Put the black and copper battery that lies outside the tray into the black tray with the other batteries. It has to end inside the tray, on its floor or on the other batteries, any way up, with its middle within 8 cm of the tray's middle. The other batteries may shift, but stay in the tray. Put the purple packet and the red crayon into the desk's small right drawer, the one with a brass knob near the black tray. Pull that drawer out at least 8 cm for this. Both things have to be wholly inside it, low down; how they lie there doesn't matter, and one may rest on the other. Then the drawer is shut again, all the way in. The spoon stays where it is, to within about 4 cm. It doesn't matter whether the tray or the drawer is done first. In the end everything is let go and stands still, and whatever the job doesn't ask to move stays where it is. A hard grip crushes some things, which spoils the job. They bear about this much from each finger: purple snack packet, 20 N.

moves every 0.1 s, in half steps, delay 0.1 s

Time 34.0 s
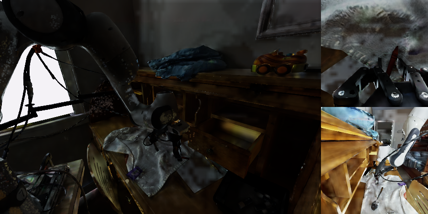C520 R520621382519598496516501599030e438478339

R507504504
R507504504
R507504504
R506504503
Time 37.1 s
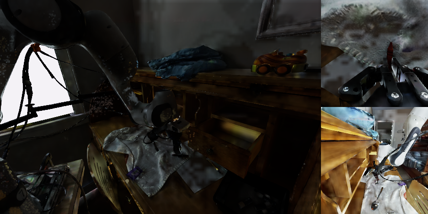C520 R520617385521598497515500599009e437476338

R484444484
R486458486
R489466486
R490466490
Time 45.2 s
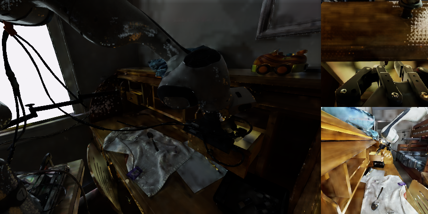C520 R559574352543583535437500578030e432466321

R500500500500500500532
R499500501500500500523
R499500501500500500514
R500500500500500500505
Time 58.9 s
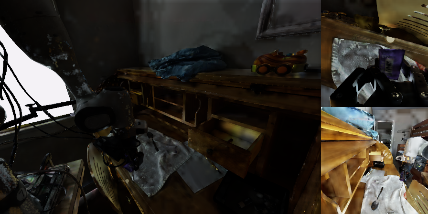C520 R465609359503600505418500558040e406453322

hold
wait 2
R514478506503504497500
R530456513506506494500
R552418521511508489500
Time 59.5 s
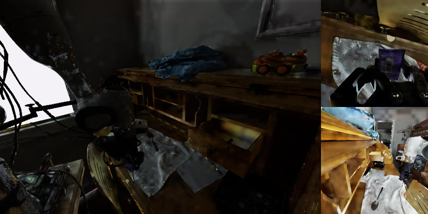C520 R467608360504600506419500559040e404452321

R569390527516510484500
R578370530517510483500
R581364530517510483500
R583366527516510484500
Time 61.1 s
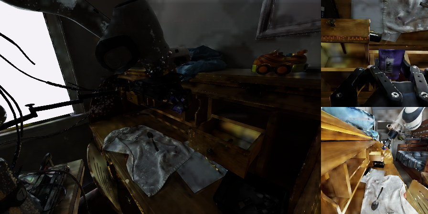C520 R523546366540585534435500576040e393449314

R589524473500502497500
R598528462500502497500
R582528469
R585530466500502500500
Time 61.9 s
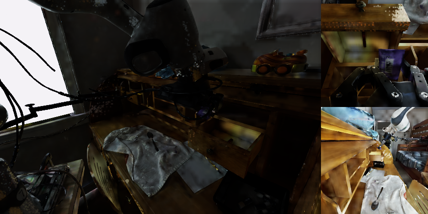C520 R544549355543583535437499577040e409453317

R578562473
R574566477
R564580487
R552586496
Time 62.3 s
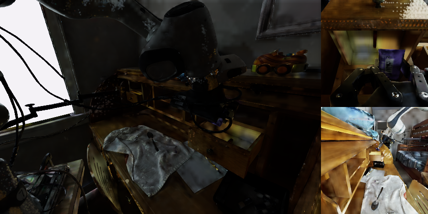C520 R551555352542583536437499577040e417457319

R541584501
R534568503
R530558501497502494500
R525550500497504494500
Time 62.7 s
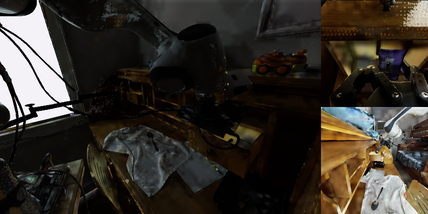C520 R554565353541584536436498577040e424460320

R524546499497504494500
R521542496
R521540496
R520538494
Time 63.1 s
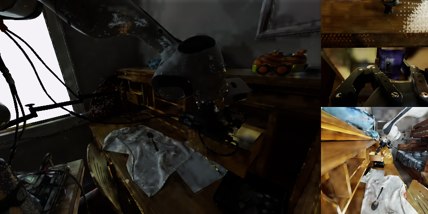C520 R555568354542583537436498577040e427462321

R520538494
R520538494
R518534493
R518528493
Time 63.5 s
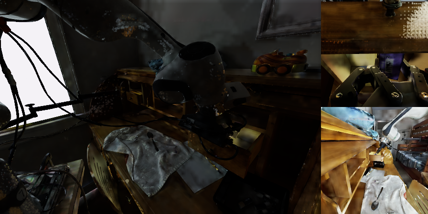C520 R556571354542583537436498577040e428463321

R516524493
R516520493
R516520493
R514520492
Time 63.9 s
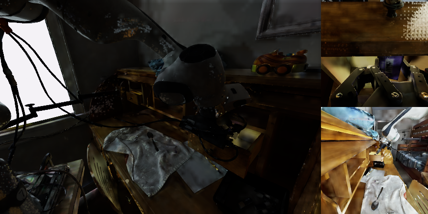C520 R556572354542583536436499577040e429464321

R513518493
R508514497
R506506497
hold
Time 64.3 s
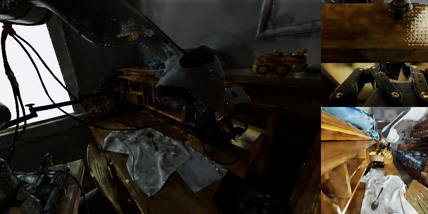C520 R558575353543583535437500578040e431465322

R500496500
R499494501
R496496501
R496498501
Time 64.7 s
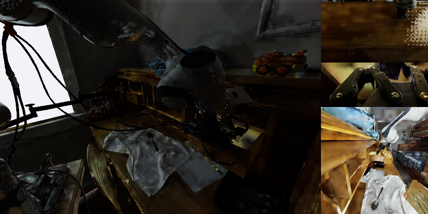C520 R558574354544583535437501578040e431465322

R494498500
R496498499
R496498499
R496498499
R496498499
R496498499501500501514
R496498499501500501514
R494498500501500501511
R496498501
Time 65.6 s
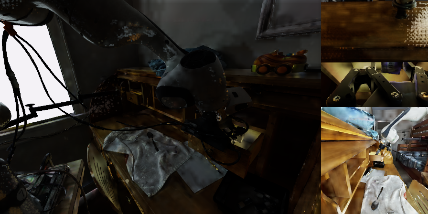C520 R558574353544583535438500578055e431465322

R494500503
R494500503
R494502500
R494502500
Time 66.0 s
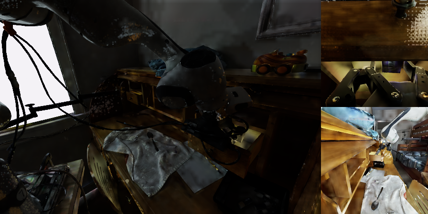C520 R558574354544583535438500578055e431465322

R496500499
hold
hold
R492472492
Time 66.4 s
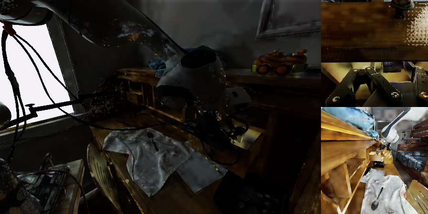C520 R558574353543583535437500578055e430464321

R484442484
R465406467
R448382450
R428392436
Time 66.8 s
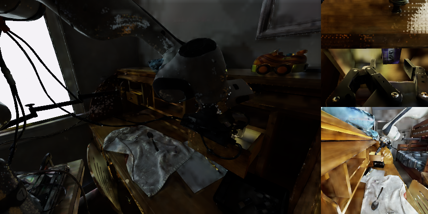C520 R556564351544582536437500577055e424461319

R414410431
R431450448
R452480469496502504500
R477500486494502503500
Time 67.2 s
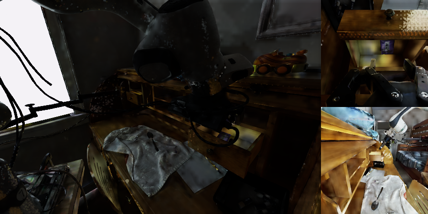C520 R546551343544582537437499577055e412454315

R492510494494502503500
R501512496494502503500
R506508497
R508504497
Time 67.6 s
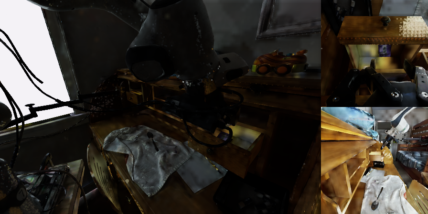C520 R544552342543583536436499577055e410453315

R510502499
R508502500
R508502500
R508502500
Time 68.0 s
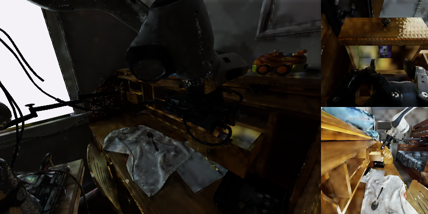C520 R544552342543583535437500578055e410453315

R508500500
R508500500
R508498500
R506498500
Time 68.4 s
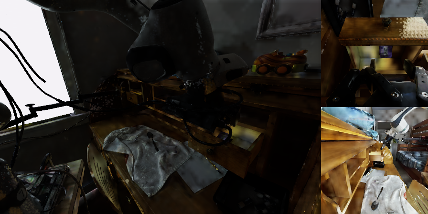C520 R545553342543583535437500578055e410453315

hold
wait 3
R477504483
R455508466500500503500
R434520450499500504500
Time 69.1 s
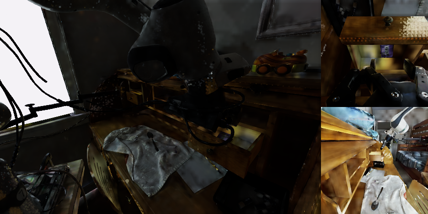C520 R545553341543583534438500578055e410453314

R415526441
R405528439497496503500
R418546455
R435564472
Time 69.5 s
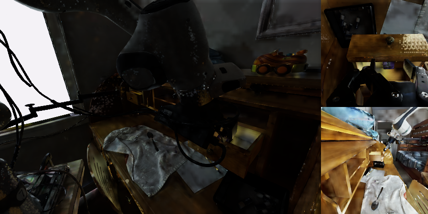C520 R537559332541585532438500578055e408452313

R453576484
R477574500
R500568514
R521544527
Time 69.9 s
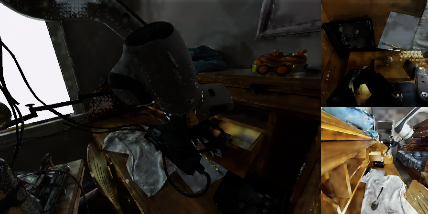C520 R532569331540585533438500578055e409453314

R537524537
R548508542506500492500
R552500544508500489500
R561500550511500486500
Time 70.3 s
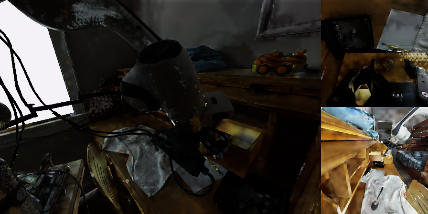C520 R537572336542584534437500578055e415456316

R571500554511500486500
R581500561511500486500
R586500567513498484500
R588500568513498484500
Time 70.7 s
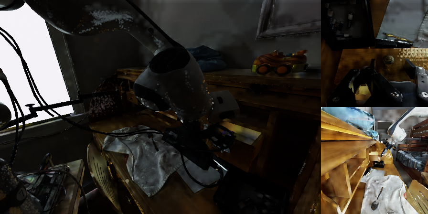C520 R546572344546580538437499578055e422459318

R582500559511500486500
R571500548508500489500
R559500540508500489500
R549498533507500490500
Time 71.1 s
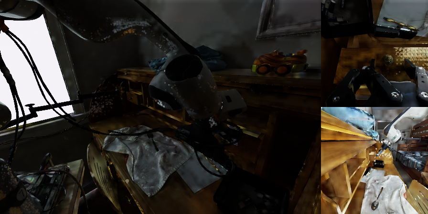C520 R556573352550577541437499578055e428463321

R544498527507500490500
R537498523506500492500
R531498517506500492500
R528496514504500493500
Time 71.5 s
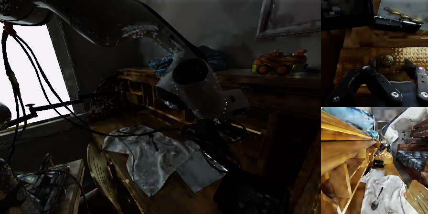C520 R560573356551574543437499578055e432466322

R527496513504500493500
R521496510503500494500
R520496509503502494500
R520496509
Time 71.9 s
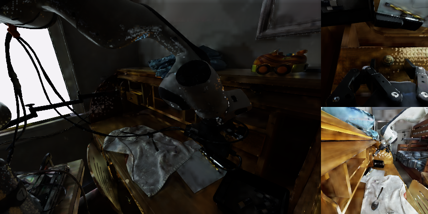C520 R563573357552574543437500577055e433467322

R518496507
R514496506
R511496503
R508496503
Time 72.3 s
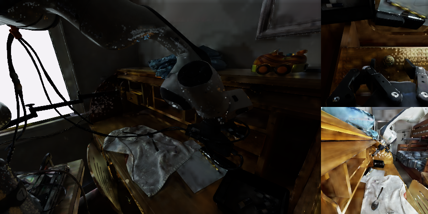C520 R564573358553573543437500577055e434468323

R507494501
R507494501
R507494501
R507494501
R507494501
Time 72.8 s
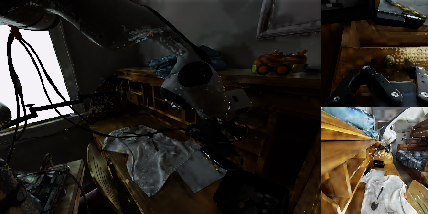C520 R564573358553573543437500578055e434468323

R506494503
R506494503
R506494503
R506494503
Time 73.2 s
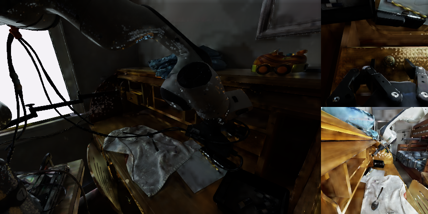C520 R564573358553573543437500578055e434468322

R492484492499500501500
R477474480496500504500
R460462466494500508500
R446456458492500511500
R432460458491498514500
R424468466493498516500
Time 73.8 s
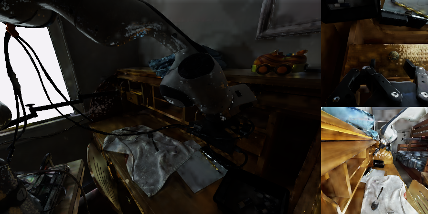C520 R564568353553575540438502578055e431465321

R429480477496498513500
R434488482496498513500
R436492484496496513500
R441494483496496513500
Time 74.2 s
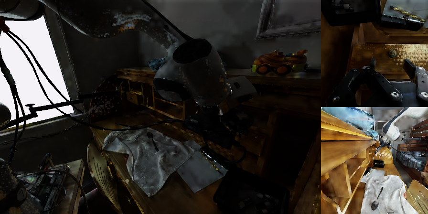C520 R560565350551577538438502579055e427462320

R441492483499498513500
R443492483499498513500
R443492483497498511500
R443492483497498511500
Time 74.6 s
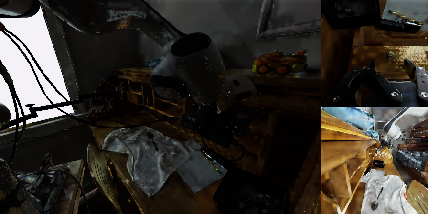C520 R557563348550578537438502579055e424461320

R446494489497498511500
R451498493499498510500
R455500494499496510500
R458504494500496508500
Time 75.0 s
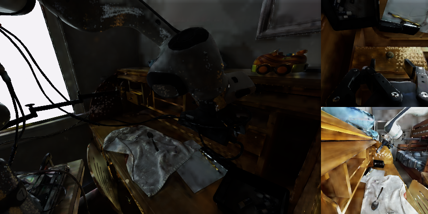C520 R556562348549579536438502578055e423459319

R459504493500498508500
R460504494500498508500
R466500494500498508500
R475498497
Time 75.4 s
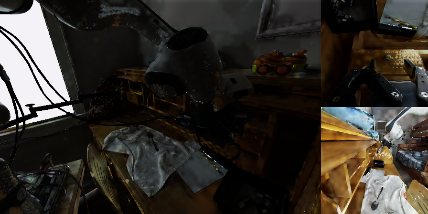C520 R553563347546581537437501578055e421459319

R486496500
R494500500
hold
R506504500
